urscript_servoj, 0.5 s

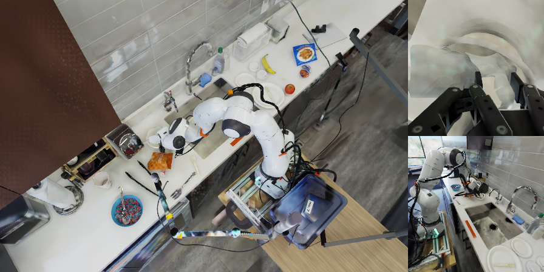R joints 28 33 2 -113 -92 164 72, 577 357 235, 59 5 -81, -56 74 -37, 39. Camera -145 622 1713, 34 -30 -89, -65 -76 0
servoj([0.4960, 0.5689, 0.0362, -1.9741, -1.6047, 2.8649, 1.2621])
rq_move(143)

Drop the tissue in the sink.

servoj([0.4913, 0.5615, 0.0396, -1.9861, -1.6020, 2.8573, 1.2595])
rq_move(243)
